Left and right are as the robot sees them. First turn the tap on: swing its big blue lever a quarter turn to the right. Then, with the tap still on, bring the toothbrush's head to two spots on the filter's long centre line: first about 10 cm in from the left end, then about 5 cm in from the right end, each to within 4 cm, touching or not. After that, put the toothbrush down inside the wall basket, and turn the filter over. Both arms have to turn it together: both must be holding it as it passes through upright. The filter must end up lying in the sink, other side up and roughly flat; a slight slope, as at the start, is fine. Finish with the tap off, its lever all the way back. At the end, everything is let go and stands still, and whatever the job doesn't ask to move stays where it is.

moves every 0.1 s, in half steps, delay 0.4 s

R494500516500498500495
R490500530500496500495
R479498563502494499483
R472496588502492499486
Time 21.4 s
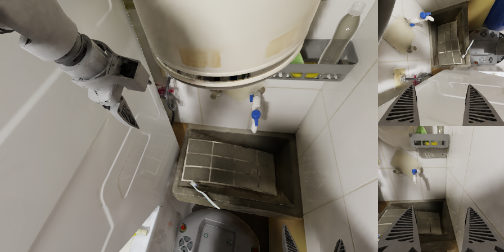C555 R558656263527536589596501471119e491594120 L452600338510595531474533409119e449501229

R464490617501488498475
R461488633503486497482
R461484641506486498473
R461486641503486497482
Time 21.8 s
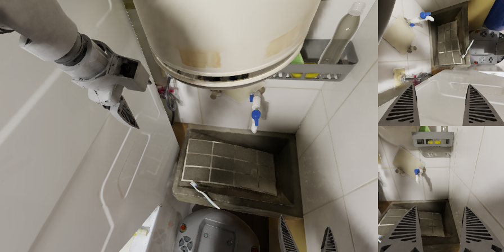C555 R555657271524537590597501474102e494604123 L452600338510595531474533409119e449501229

R462484643503486497473
R464482643505486496482
R466484642505486496473
R463486641503486497482
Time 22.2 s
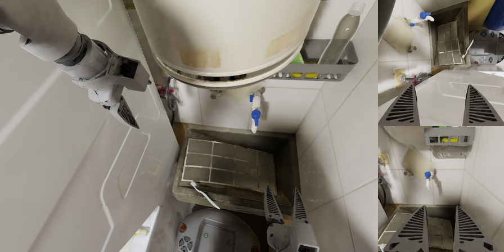C555 R544658299514537592599501485058e504635143 L452600338510595531474533409119e449501229

R465486626503488497481
R471484611504490499490
R479490577502492499490
R485492553
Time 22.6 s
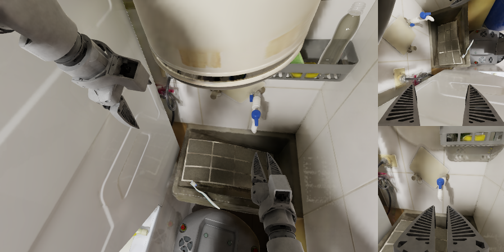C555 R536657327505535593600500495018e512652170 L452600338510595531474533409119e449501229

R489496524
R494498508
hold
hold
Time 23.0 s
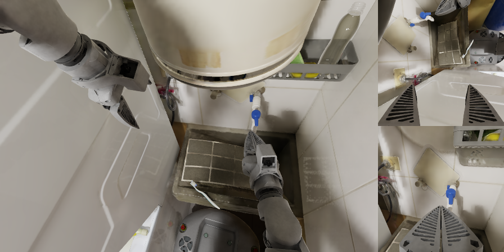C555 R532655344500534594600499500000e515655187 L452600338510595531474533409119e449501229

R503504516
R507508529
R522506539
R536504543501498502500
R544500528
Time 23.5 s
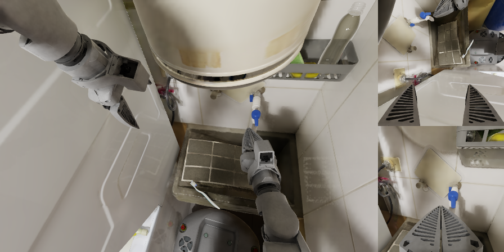C555 R531656346500534594600499500000e516656191 L452600338510595531474533409119e449501229

R550494512
R550496506
R544496508
R536496514
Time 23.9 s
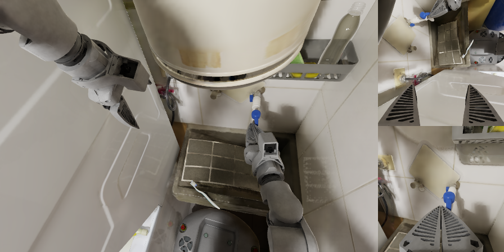C555 R536658352499535594600500501000e518656197 L452600338510595531474533409119e449501229

R531496520
R518496520
R511496515
R505496509
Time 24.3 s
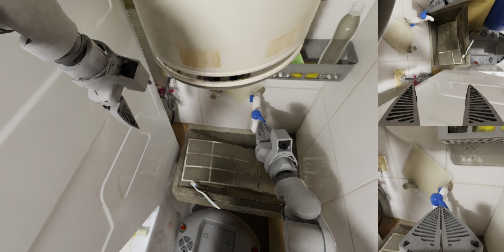C555 R546657354499535594600500501000e523656200 L452600338510595531474533409119e449501229

R501498504
hold
hold
hold
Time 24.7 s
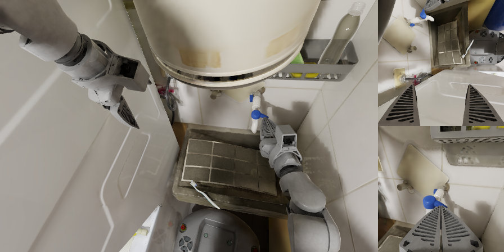C555 R548657357499535594600500501000e525656203 L452600338510595531474533409119e449501229

hold
R501498502
hold
R503498503
hold
R501500502
R501500502
R501500504
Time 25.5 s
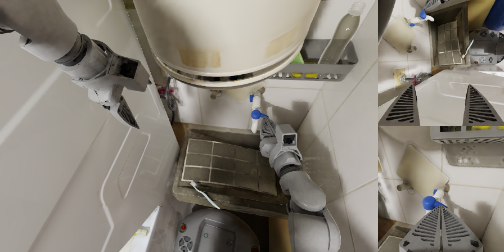C555 R548657357499534594600500501000e525655203 L452600338510595531474533409119e449501229

hold
hold
R499500502
R499500504
hold
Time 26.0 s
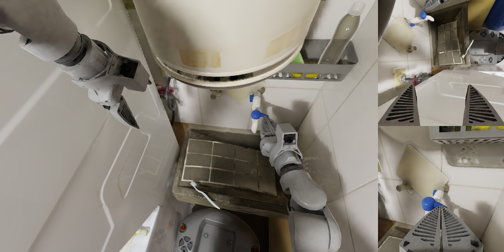C555 R549657358499534594600500501000e525655204 L452600338510595531474533409119e449501229

R500500500
hold
R499500498
R499500496
R500500494
R501502496
R499504498
R499504498
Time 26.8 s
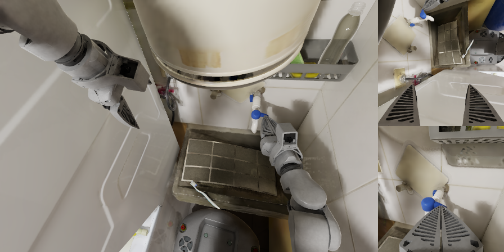C555 R549657358499534594600500501000e525655204 L452600338510595531474533409119e449501229

R492508481501498502500
R485514465503496503500
R470530434509490508500
R458544410512484513500
R447566399512482511514
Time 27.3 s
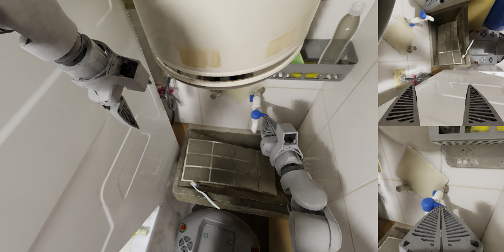C555 R548657357498534594600500502000e525656200 L452600338510595531474533409119e449501229

R440576397512480507506
R436588405510478497505
R434594413507480488500
R427598426504482478508
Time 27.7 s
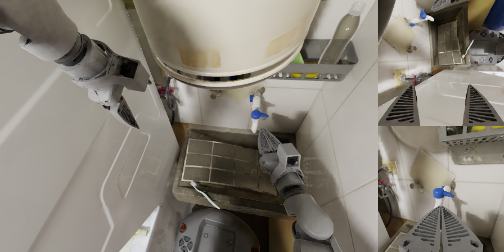C555 R542661344489526596599506510001e523656186 L452600338510595531474533409119e449501229

R423600433503482470508
R424600442504482463511
R424600448502484460508
R425600454499484456511
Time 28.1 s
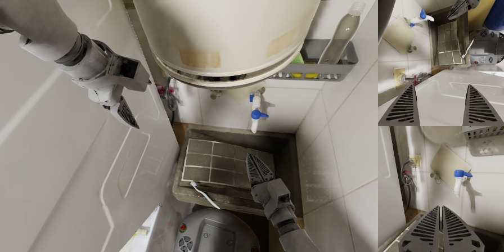C555 R529676327476519595597500525007e521652165 L452600338510595531474533409119e449501229

R426598455499484454508
R428598457491484457512
R429600459484486461509
R445590464471490467509
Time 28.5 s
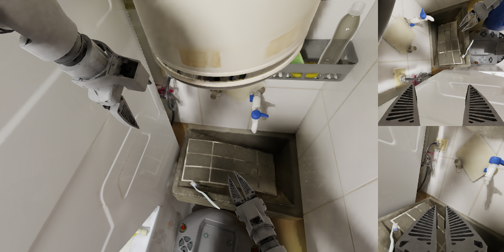C555 R513696316470524592589474536020e522650158 L452600338510595531474533409119e449501229

R455578470461492474506
R474548483454496487500
R489530493451502496500
R501512504451508502500
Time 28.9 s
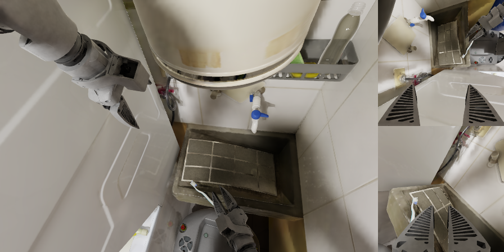C555 R497717308469542585573453550034e521649156 L452600338510595531474533409119e449501229

R504504507450510507500
R506506513454508508500
R505516515460508506500
R505520517473506502500
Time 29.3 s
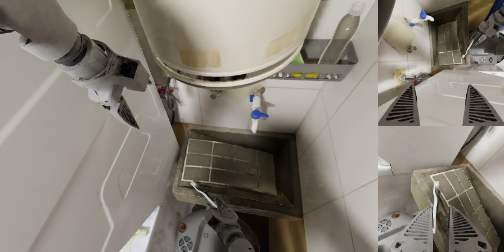C555 R491729301471571564567468567038e517651163 L452600338510595531474533409119e449501229

R503518516485504500500
R502510508
R499502504e509502508
Re509502503
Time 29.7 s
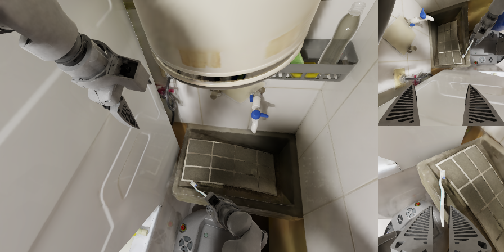C555 R491734301470588538572495570038e516656184 L452600338510595531474533409119e449501229

R505500503
R503498503
hold
hold
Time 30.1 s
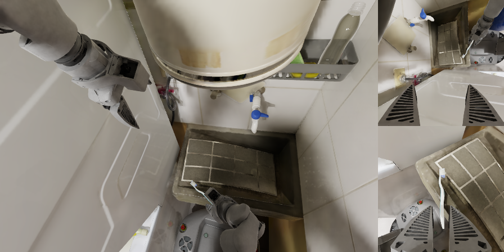C555 R491736302470589535572497569038e517656189 L452600338510595531474533409119e449501229

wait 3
R501504502
R501508502
R496510501501498502500
R495510504
R497510503500498500495
R496510501500498500495
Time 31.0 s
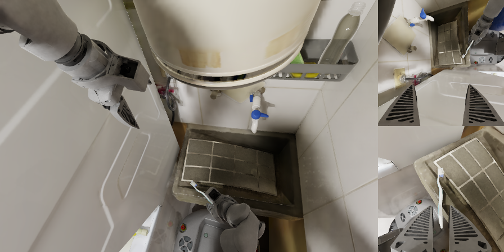C555 R492736302470589536572496569038e517656190 L452600338510595531474533409119e449501229

R495510504502498501494
R495510504e511502501
R496512499498500501491e511502503
R504512499499500498492
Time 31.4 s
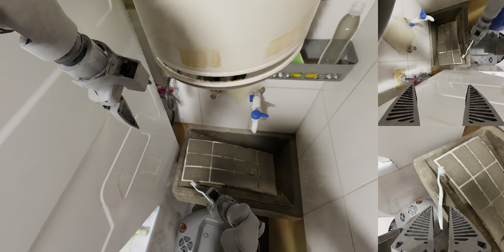C555 R492738303470589535571496570033e518656190 L452600338510595531474533409119e449501229

R502510501
R497510497
R499512496
R497512497
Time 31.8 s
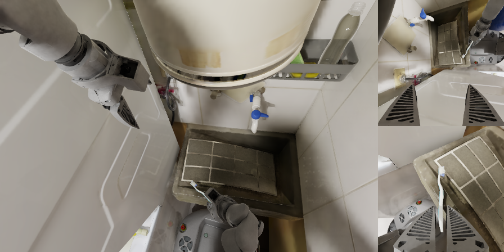C555 R491740304470588536571496570023e519656190 L452600338510595531474533409119e449501229

R495508497
R495506497
R498506499
R497506497
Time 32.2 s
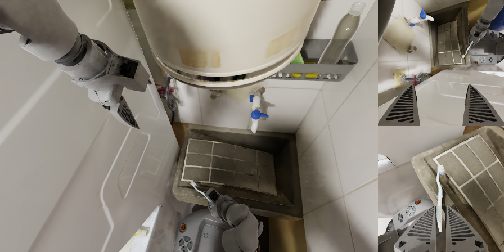C555 R492742304470588536571495570022e519656190 L452600338510595531474533409119e449501229

R495504497
R495504497
R498504499
R498504499
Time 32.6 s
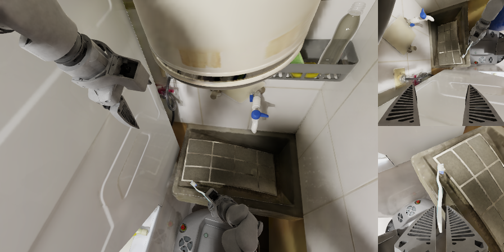C555 R492743304470588536571495570022e518656190 L452600338510595531474533409119e449501229

R498504499
R496504499
R496504499
R496504499
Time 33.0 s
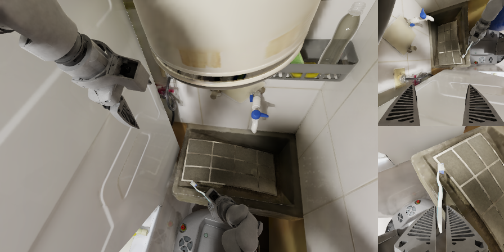C555 R492743304470588536571495570022e518656190 L452600338510595531474533409119e449501229

R498502499
R498502499
R500500500
hold
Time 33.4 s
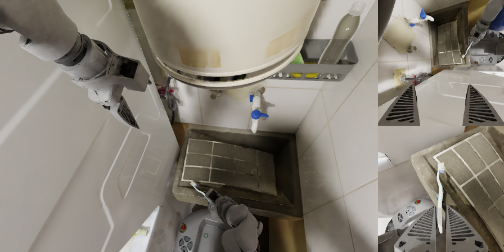C555 R491744304470588536571495570022e518656190 L452600338510595531474533409119e449501229

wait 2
R498502499500500500495
R498502499500500500495
R498502499500500500491
R500502500500500500492
R500502500500500500494
R500502500500500500495
R500502500500500500495
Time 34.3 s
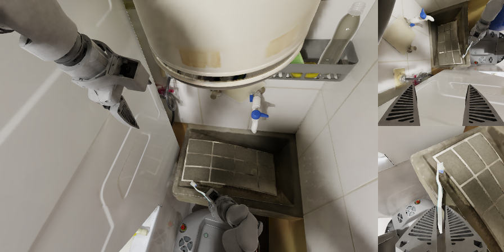C555 R492744304470588536571496570013e518656190 L452600338510595531474533409119e449501229

R500500500500500500495
R499490502500502500505
R498482507
R496460516499504498500
